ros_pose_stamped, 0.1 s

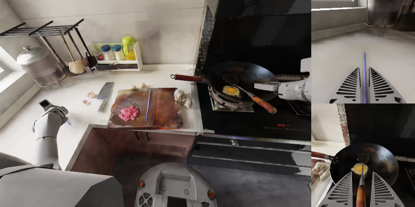R 509 -349 257, 78 13 -61, 17 -99 0, 53. L 447 807 36, 45 70 -56, 85 -53 1, 25. Base. Head 9 51. Camera 46 33 663, 63 15 -77, 13 -99 -9
right_pose: {position: {x: 0.5089, y: -0.3486, z: 0.2570}, orientation: {x: -0.895, y: -0.077, z: -0.438, w: 0.036}}
right_gripper: {position: 0.0534}
left_pose: {position: {x: 0.4465, y: 0.8066, z: 0.0356}, orientation: {x: -0.772, y: -0.428, z: -0.413, w: 0.224}}
left_gripper: {position: 0.0254}
base: {forward: 0.0000, left: 0.0000, turn_left: 0.000}
head: {pan: 0.152, tilt: 0.882}

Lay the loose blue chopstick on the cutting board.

right_pose: {position: {x: 0.5090, y: -0.3488, z: 0.2572}, orientation: {x: -0.895, y: -0.076, z: -0.439, w: 0.036}}
right_gripper: {position: 0.0552}
left_pose: {position: {x: 0.4446, y: 0.8057, z: 0.0295}, orientation: {x: -0.773, y: -0.426, z: -0.410, w: 0.229}}
